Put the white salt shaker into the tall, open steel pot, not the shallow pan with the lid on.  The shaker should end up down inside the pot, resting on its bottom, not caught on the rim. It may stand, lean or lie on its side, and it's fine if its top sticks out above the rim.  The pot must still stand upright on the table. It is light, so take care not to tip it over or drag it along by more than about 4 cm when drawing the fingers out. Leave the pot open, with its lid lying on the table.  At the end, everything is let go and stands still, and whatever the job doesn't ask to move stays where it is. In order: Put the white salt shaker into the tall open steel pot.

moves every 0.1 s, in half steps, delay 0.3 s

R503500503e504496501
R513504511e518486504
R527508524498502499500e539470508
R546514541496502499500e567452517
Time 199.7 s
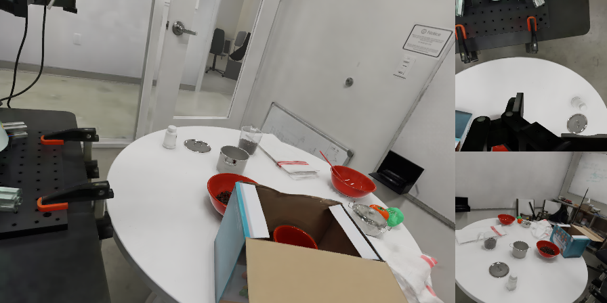C525 R456499384482597513464481591088e363424317

R562522560493504498500e596434528
R576532577489504499500e625420543
R589544592487504499500e651412563
R595560609485504498500e672414585
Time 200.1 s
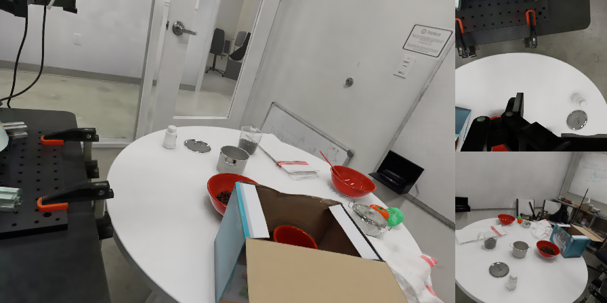C525 R459500388484598514464481591088e367421318

R597580625485504498500e686422608
R595600638484504496500e694438630
R587620649486502495500e695458651
R579640655486502495500e690480669
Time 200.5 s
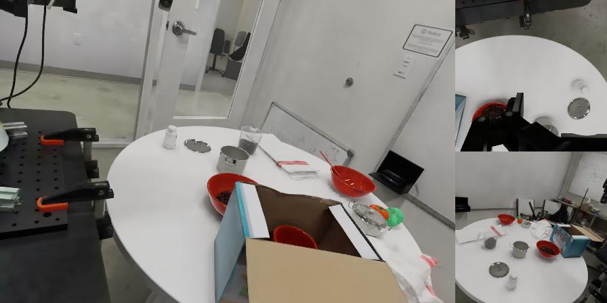C525 R469507400487599511465485593088e384412324

R565656657486502493500e677504683
R551670652488500493500e662528689
R533678648490500492500e642550690
R516682638492498492500e619568683
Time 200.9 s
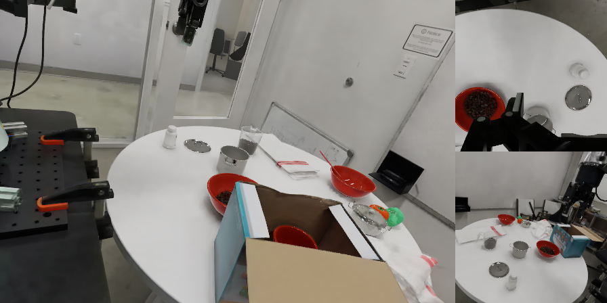C525 R479523421491599506466491593088e408405342

R504678625494498491500e594580676
R497668606494496491500e571586659
R495652588495496491500e553586637
R496628569495498491500e539580614
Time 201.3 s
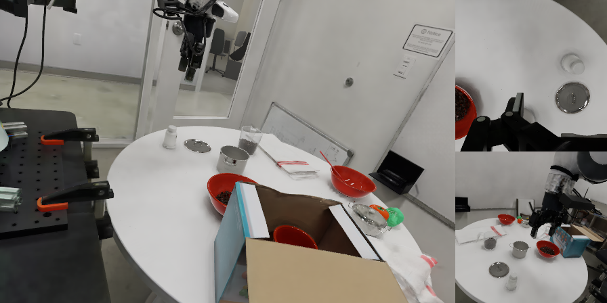C525 R481549441495600503465496593088e427410366

R499600552498498492500e525566586
R506566538498500494500e515548558
R511534524e507528533
R514512515
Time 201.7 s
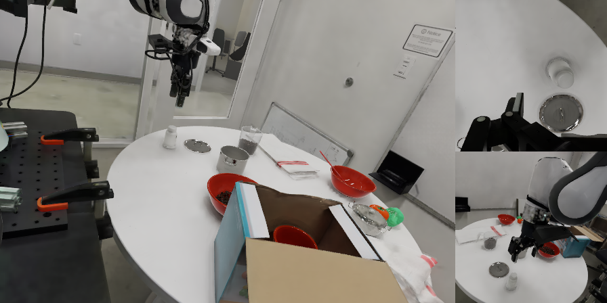C525 R477571453498600501462499593088e435421385

R515500510
R514496507
R512496505
R507498504
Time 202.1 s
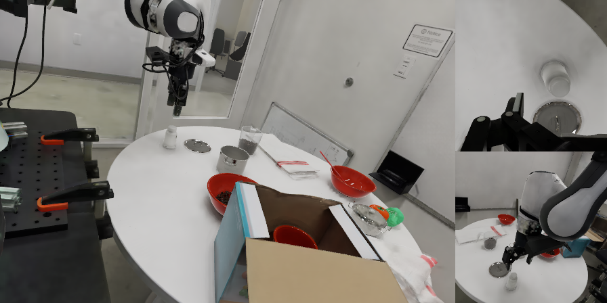C525 R477578456499600500462499593088e437426391

R503500503
hold
hold
hold
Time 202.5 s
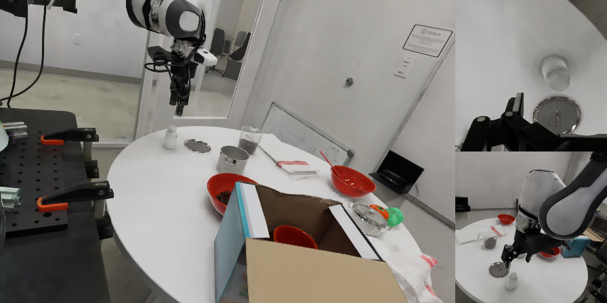C525 R478577457500600500462500593088e436426392

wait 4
R501528502500500500494
R499558504500500500494
R500562506500500500495
R500566508502500499494
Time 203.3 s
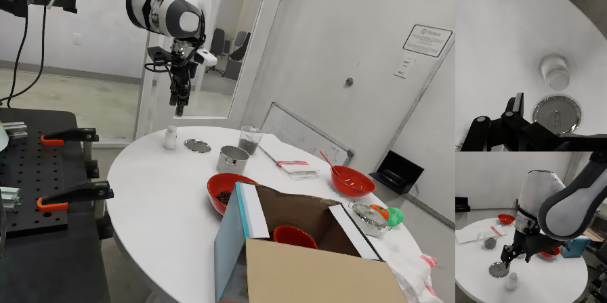C525 R478578457501600500463500593087e437427392

R501560510502500499494
R501546510502500499489
R501534510504500499495
R499520511504500499490
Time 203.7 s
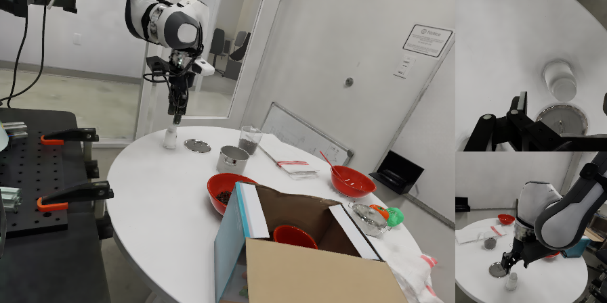C525 R478585456500600499462501593078e439431396

R499510511504500499495
R498504509504500499488
R498500509504500499493
R498500507504500499488
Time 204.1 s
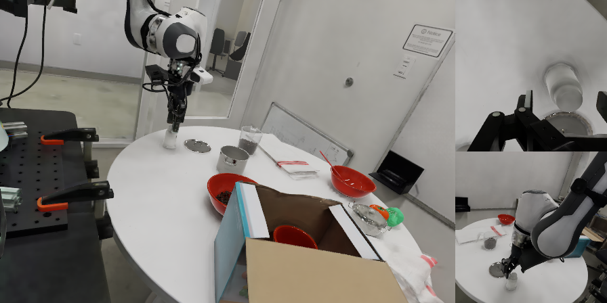C525 R478591456501600498462502593068e440435399

R498500507504500501495
R497502505502500501460
R497502503502500501460
R496502501502500501460
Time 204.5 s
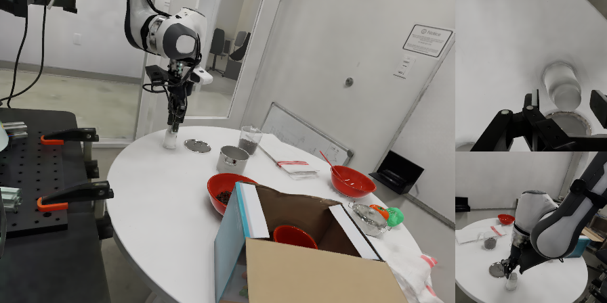C525 R479591457501600499462501592056e440435399

R498500501501502502460
R499500498501502502468
R499500498501502502473
R499500498501502502473
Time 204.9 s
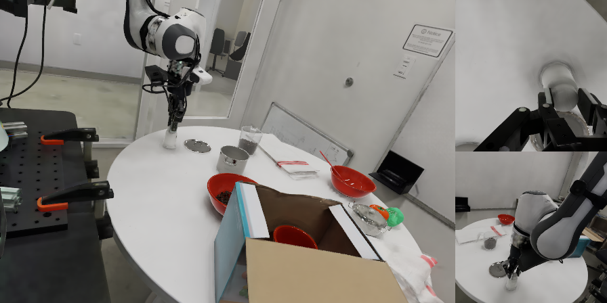C525 R478591458501600500462501592030e440435400

R499500498500502500473
hold
hold
hold
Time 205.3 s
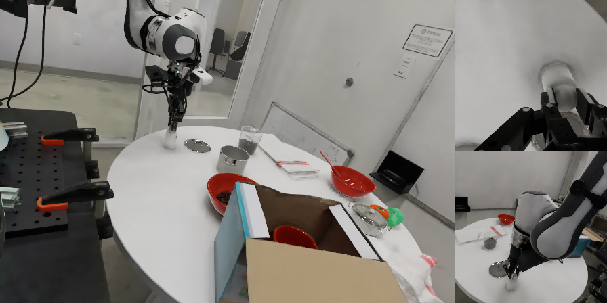C525 R478591458501600500462500593027e440435399

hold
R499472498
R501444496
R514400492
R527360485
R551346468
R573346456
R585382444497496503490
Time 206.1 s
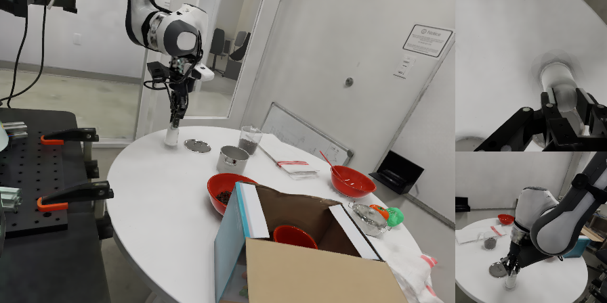C525 R480586459501600502463499593027e440433397

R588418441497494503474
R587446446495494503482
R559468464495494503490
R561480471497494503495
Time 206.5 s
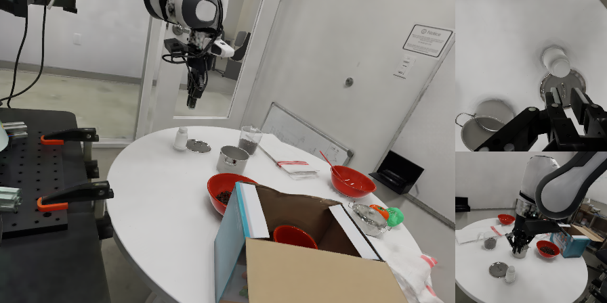C525 R491567456502600502465499594015e438423387

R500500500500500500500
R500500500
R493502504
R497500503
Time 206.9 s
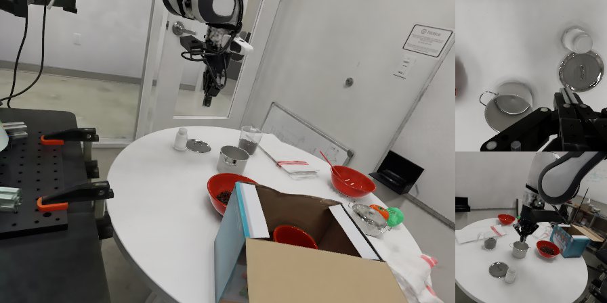C525 R501563450502600502465499594000e440422383

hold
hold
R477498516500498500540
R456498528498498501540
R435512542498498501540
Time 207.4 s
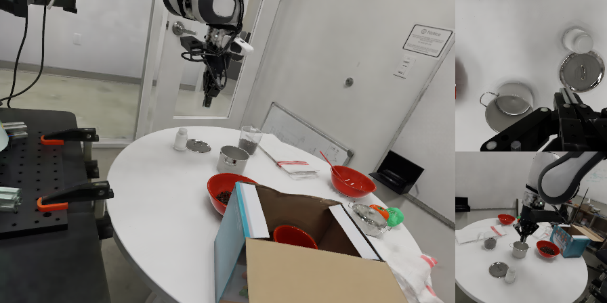C525 R501563450501600502465499594000e440422383

R420522548498498501540
R434526538498498499538
R455548526498498499527
R477570514498498499518
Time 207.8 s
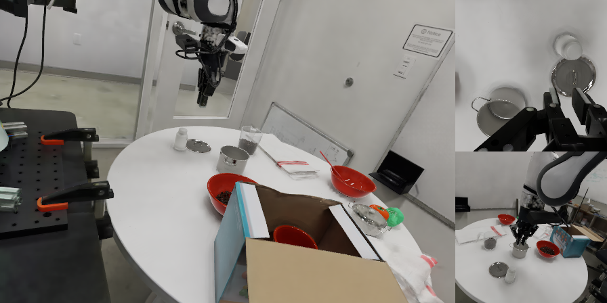C525 R495564454501600501465499594027e439422385

R491572506498498499508
R499584504
R503590510
R506578513
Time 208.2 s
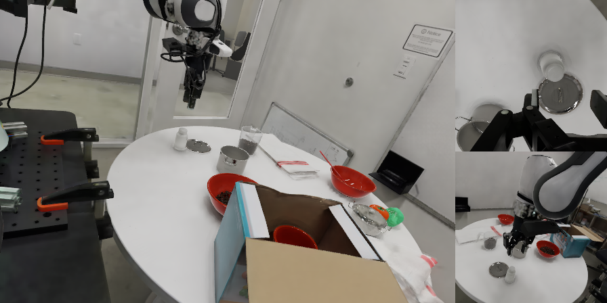C525 R487571458500600500464500593059e438425389

R506570515
R508560516
R508544516
R508532516
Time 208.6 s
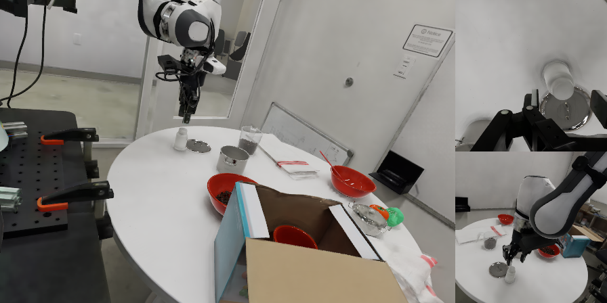C525 R486583457500600499464501593059e441431395

R506520515
R506510515
R506504513502500499495
R505502511502500499495
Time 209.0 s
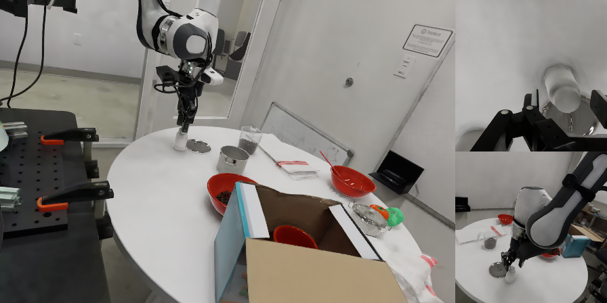C525 R486590457501600499463501593059e443436398

R505502511502500499495
R505502511
R505502509502500499460
R503502505500500500460
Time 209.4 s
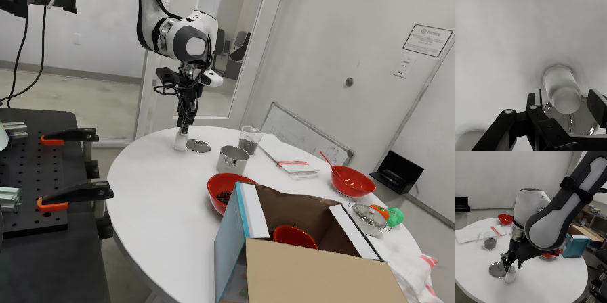C525 R486590457501600499463501593053e443437399

R502502501500500500460
R500500500500500500460
R499500498500500500467
R499500498500500500473
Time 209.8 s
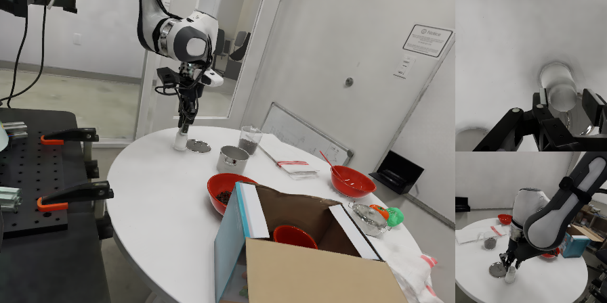C525 R487591459501600500463500593038e443437399

R499500498500500500473
R499500498500500500473
hold
hold
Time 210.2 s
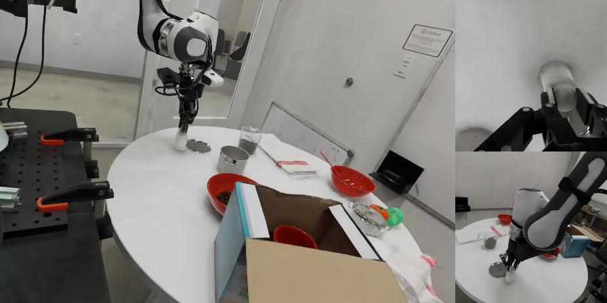C525 R487591459501600500464500593027e443437399

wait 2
R501474498
R501448498
R511408493
R519372487
R535356470
R552352453
R563380440494496502490
R569408434494494502490
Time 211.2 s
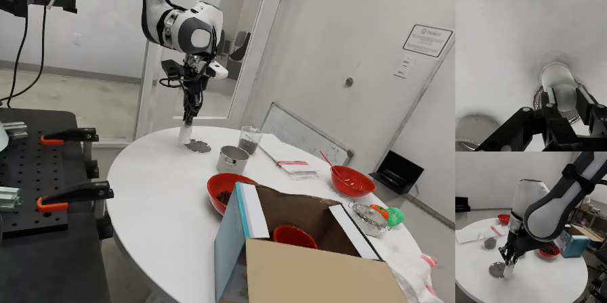C525 R490582461502600502465499594027e442433396

R564436437494494502490
R567460441494494502490
R570474446495494503490
R574480451495494503490
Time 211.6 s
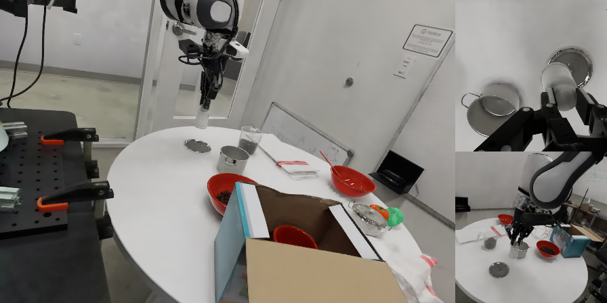C525 R501566456502600503466498594027e442425387

R579486456495494503490
R580494460495494503490
R574502466495494503490
R556506477495494503490
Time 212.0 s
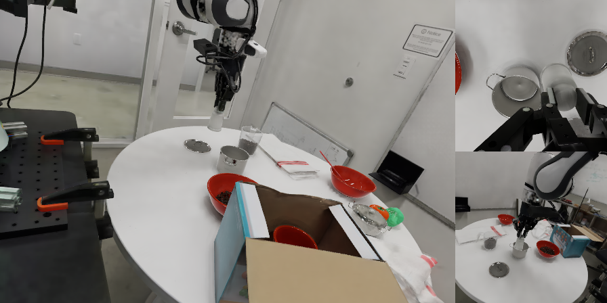C525 R512562449502600502466499594027e445424383

R543516484495494503490
R532520489497494505490
R528522490497494505490
R525522491497494505490
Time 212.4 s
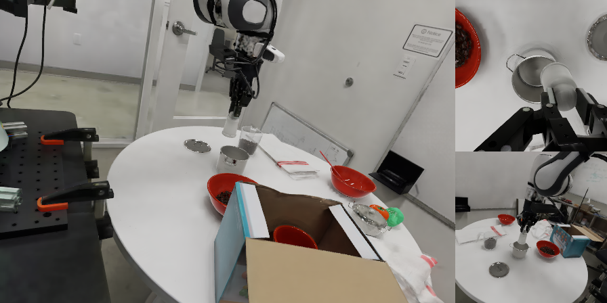C525 R523562443503600502466500594027e449426382

R523518492497496505490
R517514495
R516510498
R516508498
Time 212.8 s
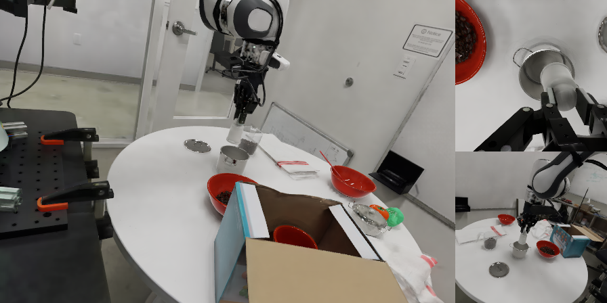C525 R527566441502600501465500594027e452429383

R516508498
R512506497
R508502498
hold
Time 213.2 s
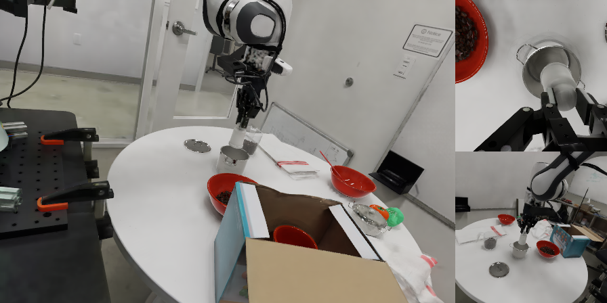C525 R529568440502600500465500594027e454431384

hold
R501496502
R501496502
hold
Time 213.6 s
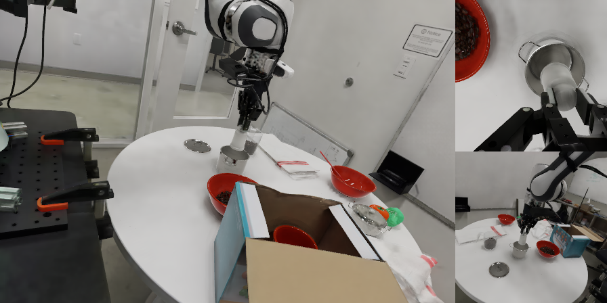C525 R530569440502600500465500594027e455432384

hold
hold
hold
hold
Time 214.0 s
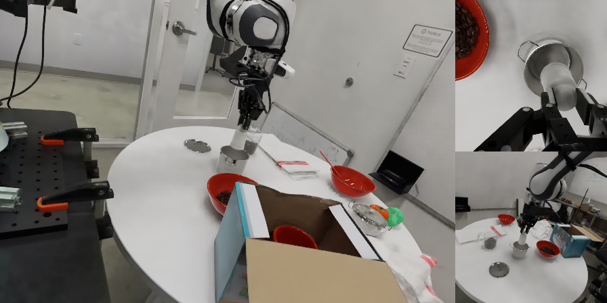C525 R531569440501600500464500593027e455432384

hold
hold
hold
hold
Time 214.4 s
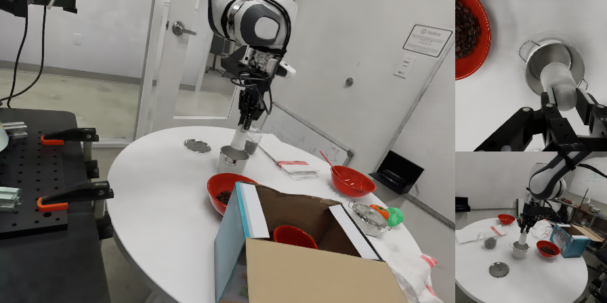C525 R531569440500600500464500593027e455432384

hold
hold
hold
hold
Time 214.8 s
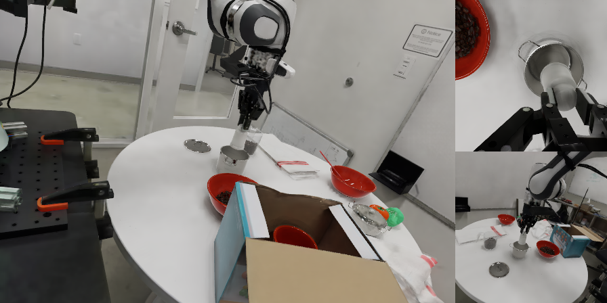C525 R531569440500600500463500593027e455433385

hold
R501526502
R501550504
R503578503
R508598508
R511590511
R512580513503500495490
R510566514505498495490
R510546516505500497490
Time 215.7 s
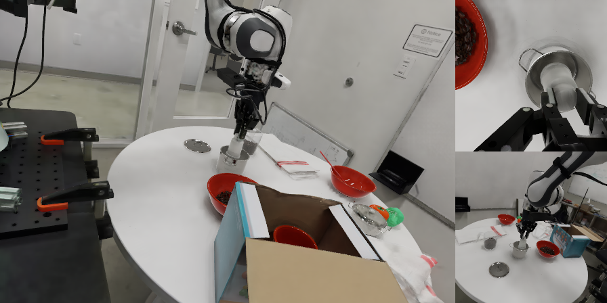C525 R530578439499600498464501593027e457437387

R508532514505500497490
R508518516505500497490
R506510515505500497490
R506506515505500497490
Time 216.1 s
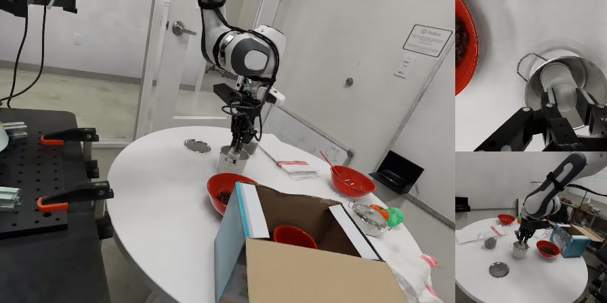C525 R530588439500600497464502593027e460443390

R504506514505500497490
R504506514505500497490
R503506512505500497490
R503506512506500498517
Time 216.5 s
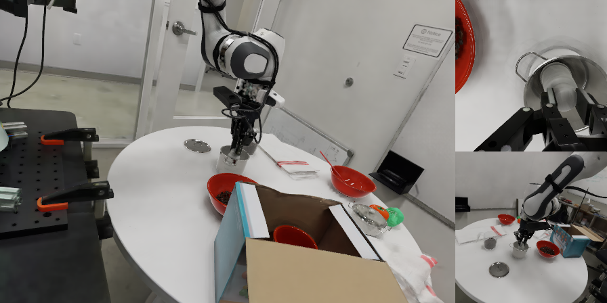C525 R531589439500600497464502593027e461444391

R503504512506500498517
R503504510506500498517
R502502506504500499510
hold
hold
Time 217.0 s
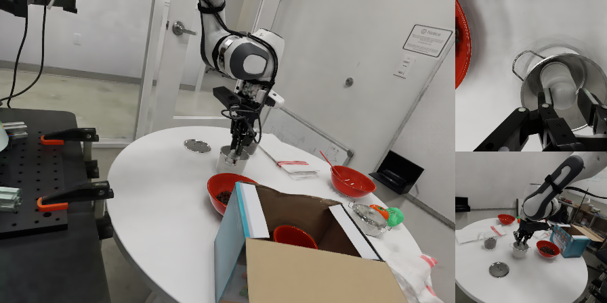C525 R531589440501600499464502593039e461445391

hold
hold
hold
hold
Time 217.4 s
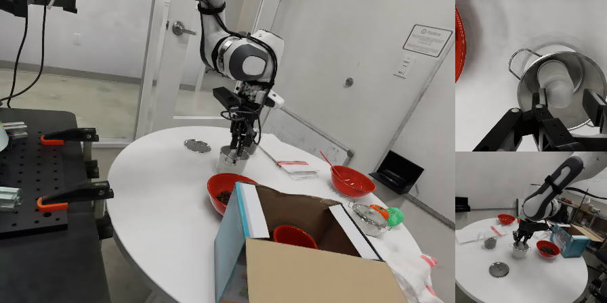C525 R531590441501600500464500593044e461445391

hold
R499474498
R499448498
R499406498500498500509
R497372495498498501509
R489348489497500503540
R480338480495500503535
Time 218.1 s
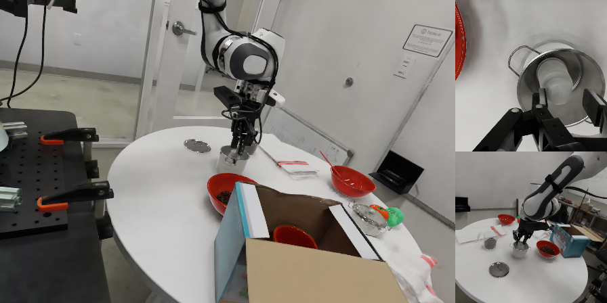C525 R532588442502600501464500593045e461444390

R477380475493500504533
R476426471492500502523
R478468471492500502513
R480494472492500502500
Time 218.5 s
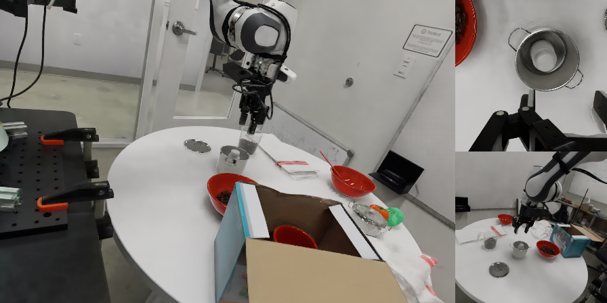C525 R534569444502600503464498593070e457435386

R483500476492500502500
R488496478492500502500
R492492484494500500500
R493490489
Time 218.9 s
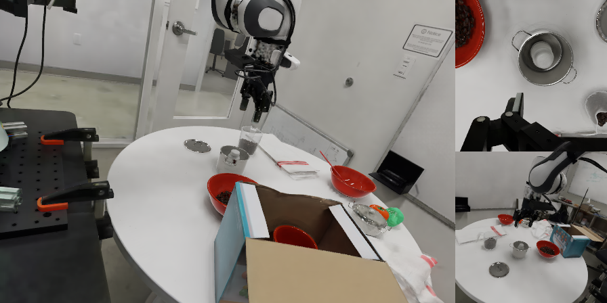C525 R532563443501600503463498593088e454430383

R493490496
R494492500
R498496501
hold
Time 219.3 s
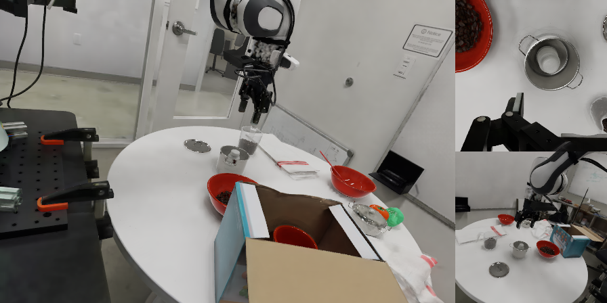C525 R532563441501600501462500593088e453430383

hold
R502504499
R502504501
R502504501
